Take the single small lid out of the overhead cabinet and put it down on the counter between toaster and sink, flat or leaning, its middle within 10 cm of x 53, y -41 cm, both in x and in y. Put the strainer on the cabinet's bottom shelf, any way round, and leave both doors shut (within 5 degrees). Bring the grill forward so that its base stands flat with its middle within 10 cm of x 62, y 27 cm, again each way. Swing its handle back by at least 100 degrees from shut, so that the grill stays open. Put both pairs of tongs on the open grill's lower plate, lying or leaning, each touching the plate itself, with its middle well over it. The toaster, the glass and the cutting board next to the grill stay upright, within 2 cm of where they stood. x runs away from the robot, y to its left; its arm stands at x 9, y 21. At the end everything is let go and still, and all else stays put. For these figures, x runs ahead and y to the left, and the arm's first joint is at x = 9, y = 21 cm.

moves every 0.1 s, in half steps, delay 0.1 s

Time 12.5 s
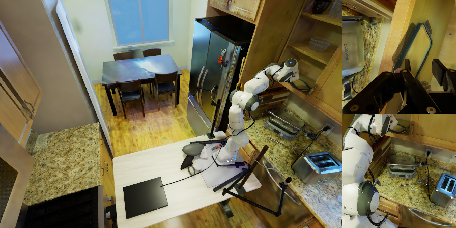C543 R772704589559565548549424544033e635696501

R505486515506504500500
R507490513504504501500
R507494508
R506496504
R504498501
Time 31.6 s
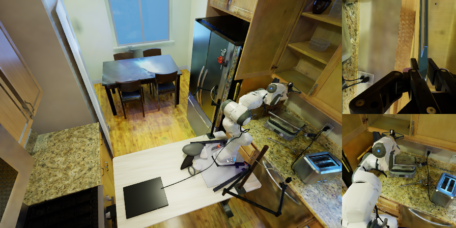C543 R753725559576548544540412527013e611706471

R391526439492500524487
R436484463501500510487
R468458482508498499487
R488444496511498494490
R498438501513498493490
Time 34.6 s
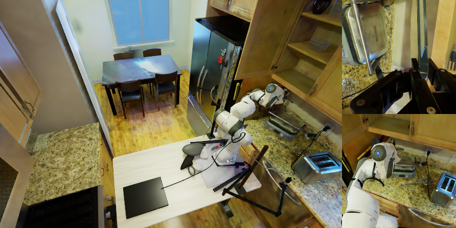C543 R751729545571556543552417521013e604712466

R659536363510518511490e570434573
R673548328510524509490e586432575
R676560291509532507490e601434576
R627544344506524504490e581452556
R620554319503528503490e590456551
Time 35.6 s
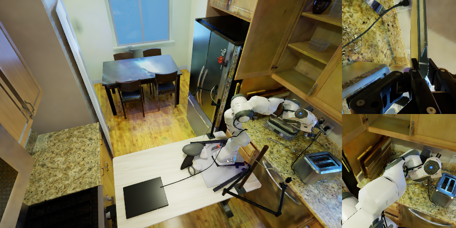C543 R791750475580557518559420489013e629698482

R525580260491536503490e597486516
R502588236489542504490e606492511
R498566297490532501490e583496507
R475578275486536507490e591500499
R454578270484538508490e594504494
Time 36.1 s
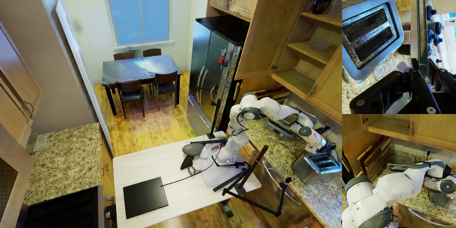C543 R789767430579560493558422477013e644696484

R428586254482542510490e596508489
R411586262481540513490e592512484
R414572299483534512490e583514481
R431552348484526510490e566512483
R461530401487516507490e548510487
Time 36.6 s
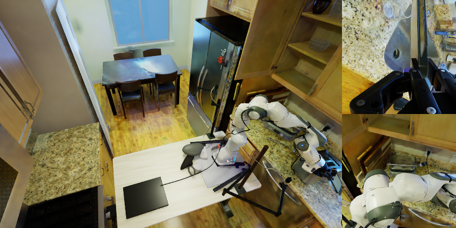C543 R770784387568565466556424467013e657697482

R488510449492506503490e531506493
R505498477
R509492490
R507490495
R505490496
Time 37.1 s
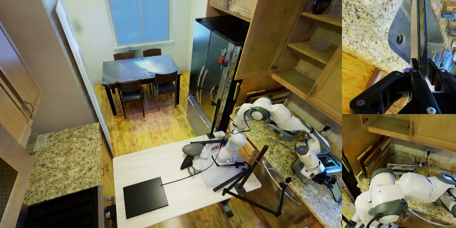C543 R769786382566565463556424467013e661698481

R505490496
R505492496
R504494499
hold
hold
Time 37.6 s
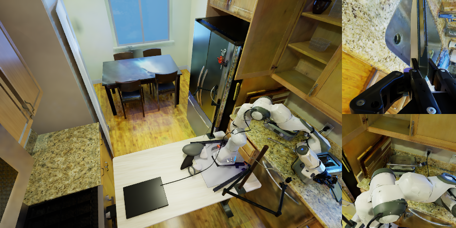C543 R769784382567564462556423469013e661698481

hold
hold
R504522501499498496490
R506540498497496492490
R511562494495492491490
R515576488492492490490
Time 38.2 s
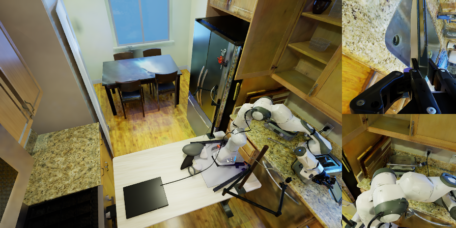C543 R770789383570561463554421470013e665699480

R519600481490490484490
R519622476487488481490
R519646470486486478490
R516664469484486478490
R514672474486486479490
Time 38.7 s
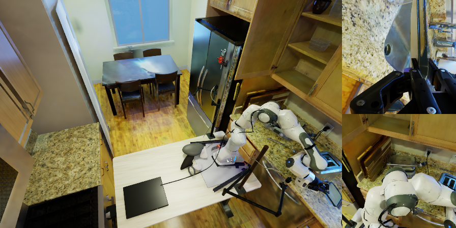C543 R774809380582546466542411480013e678706476

R511674483489486481490
R507654491493490487490
R503634497495492493490
R504600501
R506574504
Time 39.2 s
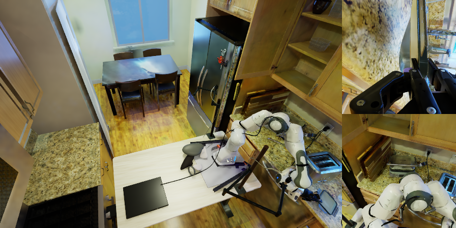C543 R776837377588536469534407490013e696720468

R504544505
R503524508
R501524508
R501530508
R501542508
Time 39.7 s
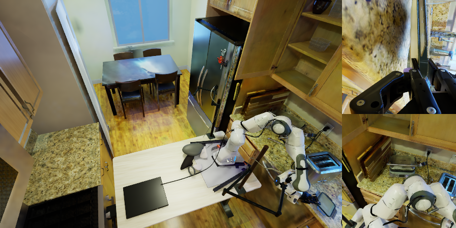C543 R777841376588535469534406491013e700725466

R501550508
R501552508506500500514
R500556511505500502500
R496552512506500504500
R496540512505500502495
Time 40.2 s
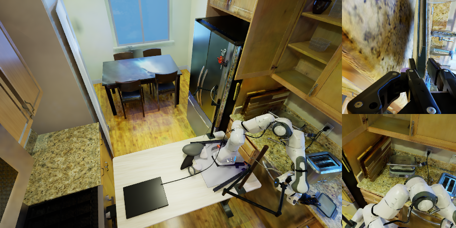C543 R778846376588535468533406491026e703728465

R496526512505500502488
R494518513507500502489
R494514513507500502510
R490518514507500502511
R488520515508500504511
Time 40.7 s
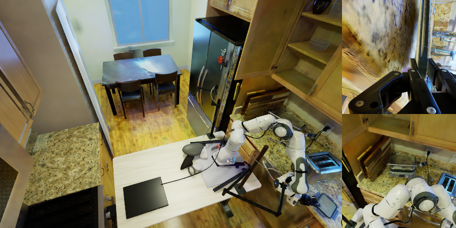C543 R779847375589534469533406491019e704730464

R490516514506500504507
R493508509
R496502506
R496502506
R496500506
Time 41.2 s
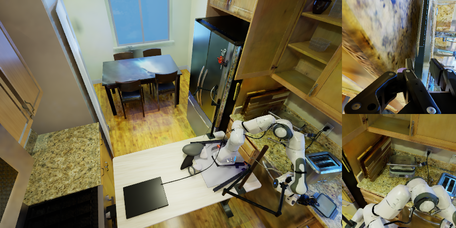C543 R778849376588535469534406489027e704730463

R496500506
R498498505
R499498504
R486494509
R471488513
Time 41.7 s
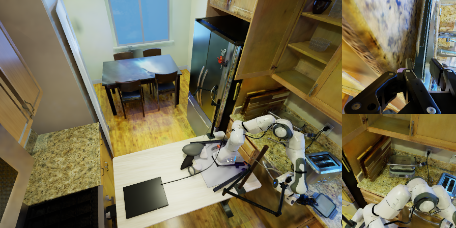C543 R776850378588538470536407488027e703728464

R455482518
R442478523
R438466545498492501500e452444509
R438456571498486505500e440428521
R443442597498480511500
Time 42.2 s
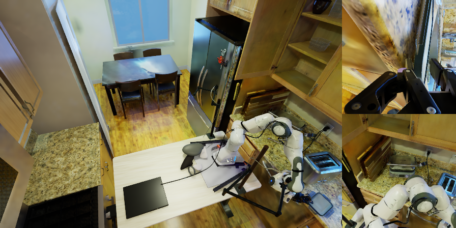C543 R768850384587541473539409486027e698723466

R447430614497476516500
R450422622498474518500
R452418627498474518500
R456426615499478515500
R460434601500482513500
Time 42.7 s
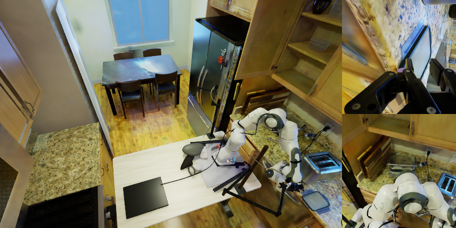C543 R759842406584554489553416492027e684710472

R472450565500490506500
R484464531
R492478507
R498488494
R501492491
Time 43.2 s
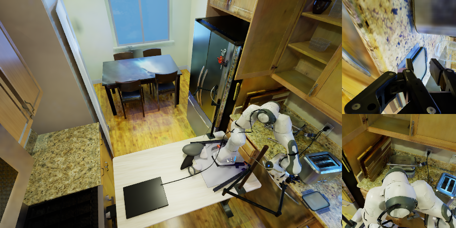C543 R756836416582557493556418495027e673703477

R502492489
R503492490
R506492492
R506494494
R507494495
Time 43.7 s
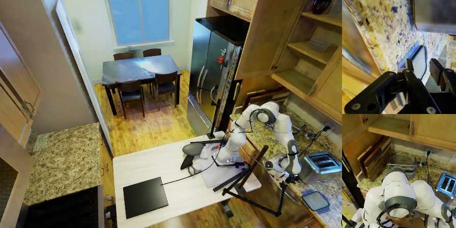C543 R755836415582557493556417495027e673702477

R505496496
R503498497
hold
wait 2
R497488527498492505500
R494476555495486510500
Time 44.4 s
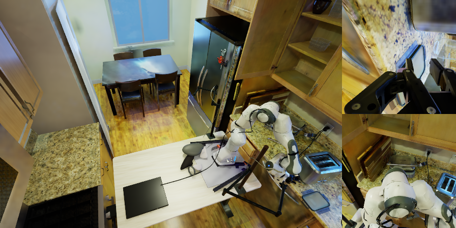C543 R756835415582556493556417495027e670701478

R487452602491472518500
R479430643489464523500
R474414671488458526500
R469404683486456526500
R474410679485456524500
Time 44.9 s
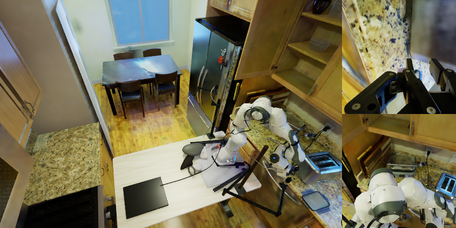C543 R755826437572569507568428514027e656697483

R479420669485458524500
R492438664485458524500
R502454661484458527500
R520474658483456529500
R532490650482456532500
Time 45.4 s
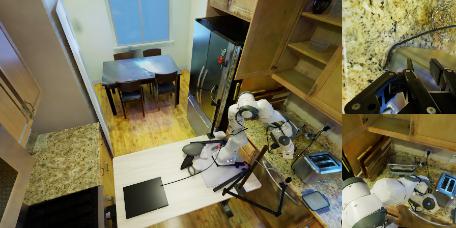C543 R759813470555581519570442541027e638696489

R548508642484456533500
R566520632487458534500
R584534623487460536505
R597546618487460536505
R598552608489464536505
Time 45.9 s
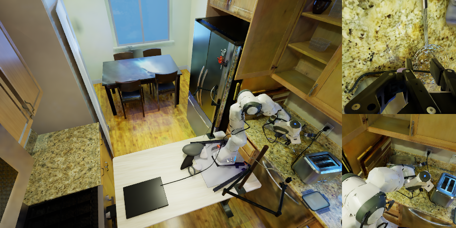C543 R771811500533592521562462568032e648696495

R594552598491466535500
R577548574496474529500
R562540556496480525500
R537534532500486517500
R517526517500492513500
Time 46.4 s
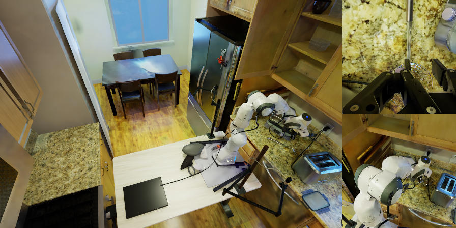C543 R783815512520596521556472578032e664698495

R503522509501496510500
R494518506500496511500
R491516505500496511500
R491516505501496508500
R495516504500498506500
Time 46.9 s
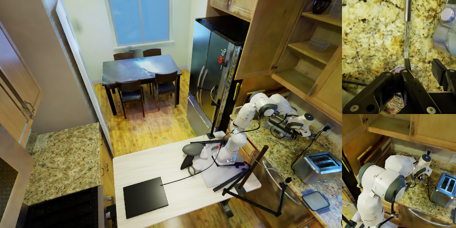C543 R784816513517596521555473579032e668699495

R497512503
R498508501
hold
hold
hold
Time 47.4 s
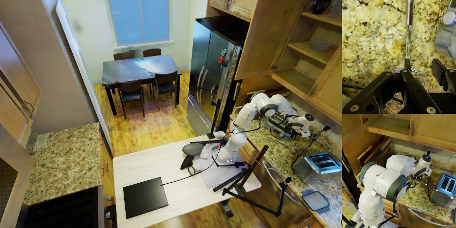C543 R784818513515597521555474579032e671700495

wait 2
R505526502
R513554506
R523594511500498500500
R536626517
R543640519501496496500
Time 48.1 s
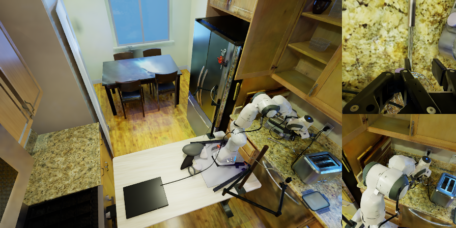C543 R785830514513597521556475579032e678703494

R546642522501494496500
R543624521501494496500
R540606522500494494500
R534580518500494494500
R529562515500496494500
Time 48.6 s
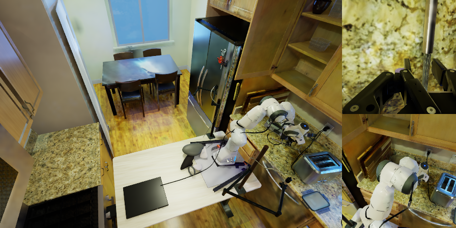C543 R789849518512597522556475579032e692711494

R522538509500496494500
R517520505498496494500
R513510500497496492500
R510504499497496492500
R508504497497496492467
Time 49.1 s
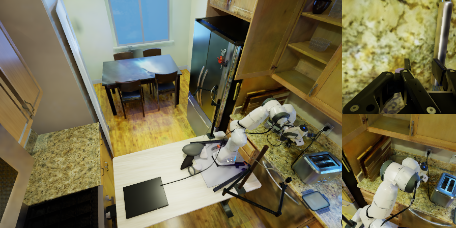C543 R791854519512597522555475579032e697715494

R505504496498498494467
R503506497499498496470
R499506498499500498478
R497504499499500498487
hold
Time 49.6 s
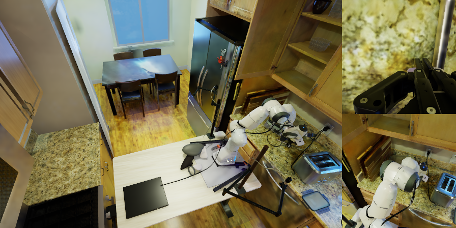C543 R792854519514597522554474580000e697715495

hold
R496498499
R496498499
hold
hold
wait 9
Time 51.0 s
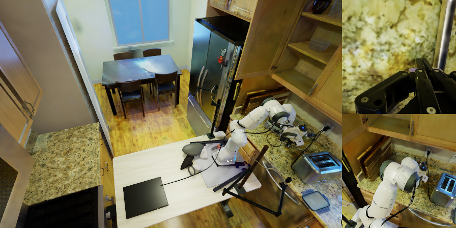C543 R792854519514597521554474580000e697715495

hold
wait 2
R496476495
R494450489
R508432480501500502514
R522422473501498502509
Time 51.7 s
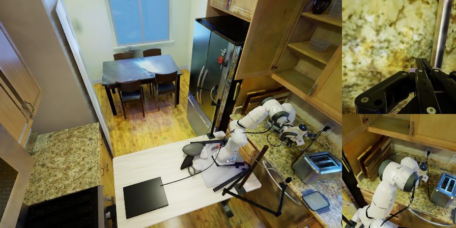C543 R792850518516596521553474580002e695713495

R556432467501496504524
R588448467501494504515
R591468470499494504523
R586488474499492504514
R562508482498494505506
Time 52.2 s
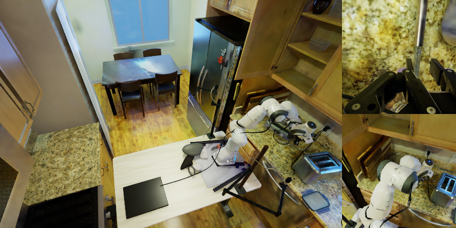C543 R803836513516596523553472580034e693712494

R540520488498494505500
R525524491498494505500
R516520492498494505500
R514516491498496505500
R512514492498496505500
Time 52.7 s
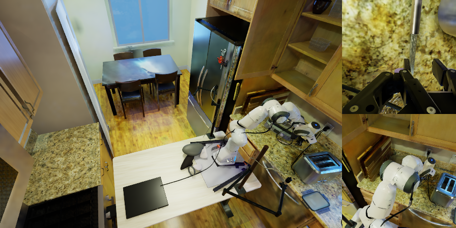C543 R807837512516596523552472581034e696714494

R512512492
R509510495
R506506498
hold
hold
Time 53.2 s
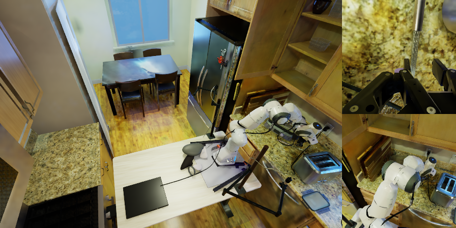C543 R809839512513597522551474582034e699716494

R497498499
R496498499
R496498499
R496498499
R496498499
R496498499
R496498499
R496498499
R510520503
R525544504500504500500
R533568509
R543584512499506498500
R544582516499504496500
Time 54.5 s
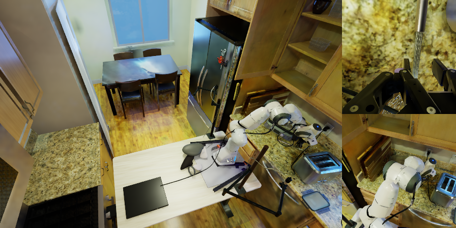C543 R809845512512597522553475581034e701719494

R542574517
R537548514
R531528510498502494500
R528512507500502494500
R523506505500502494500
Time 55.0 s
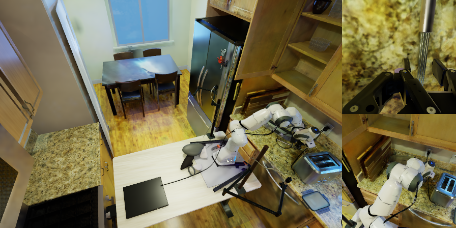C543 R812854513512597522553475581034e707725494

R521504505500502494466
R518506504499502496466
R515508505499502496468
R510508505499502498477
R508506504501502497486
